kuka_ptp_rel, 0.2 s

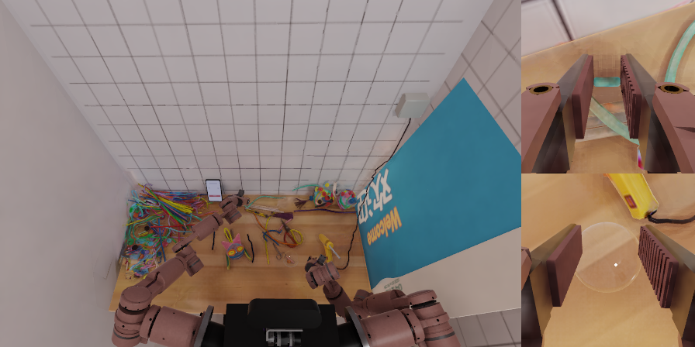R joints -80 116 51 -119 -49 122 56, 295 -203 92, 45 -27 -85, -52 -85 -1, 38. L joints -135 -100 127 -46 -6 51 -35, 662 159 22, 53 -19 -82, -33 -95 1, 18. Camera -102 39 1364, 57 2 -82, 1 -100 -2

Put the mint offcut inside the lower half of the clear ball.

R: GRIP(39.5)
L: PTP_REL {A1 -0.48, A2 0.19, A3 -0.09, A4 -0.76, A5 -0.46, A6 1.02, A7 0.26}
L: GRIP(14.7)
